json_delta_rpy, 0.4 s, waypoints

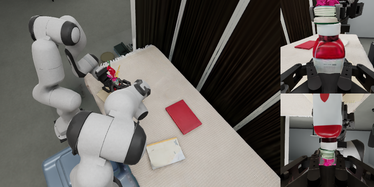R 335 273 210, -3 98 -20, -100 -4 -3, 30. L 334 273 111, 31 -94 -16, -95 -31 -2, 51. Camera 148 -352 1070, 27 46 -85, 86 -51 0

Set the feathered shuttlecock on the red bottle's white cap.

{"right": {"position": {"x": 0.3, "y": -1.1, "z": -0.6}, "rotation": {"roll": -0.4, "pitch": 0.0, "yaw": 0.1}, "grip": 0.83}, "left": {"position": {"x": 0.3, "y": -0.1, "z": 0.3}, "rotation": {"roll": 0.0, "pitch": 0.2, "yaw": -0.5}, "grip": 0.13}}
